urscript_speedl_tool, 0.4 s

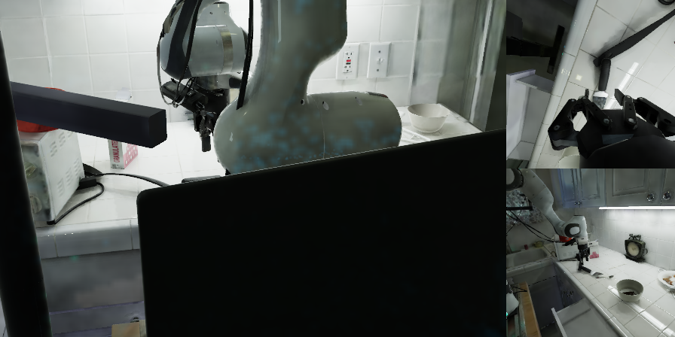R -91 549 1246, -2 100 2, -59 -3 81, 60. Camera 648, 0 43 90, 100 0 0

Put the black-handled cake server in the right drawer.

speedl(in_tool([0.002, 0.003, 0.001, 0.00, 0.00, 0.01]), a=5)
rq_move(73)
